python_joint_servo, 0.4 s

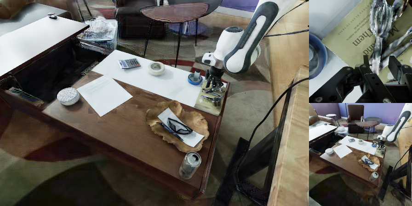R joints -33 71 2 -106 -26 177 -62, 450 -228 58, 0 0 -100, -82 57 0, 37. Camera 327 507 696, 37 -53 -76, -80 -60 3
arm.servo_j([-0.568, 1.240, 0.033, -1.845, -0.459, 3.097, -1.087])
arm.gripper.move(0.037)

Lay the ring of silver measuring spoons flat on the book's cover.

arm.servo_j([-0.586, 1.033, 0.044, -2.041, -0.467, 3.084, -1.084])
arm.gripper.move(0.050)
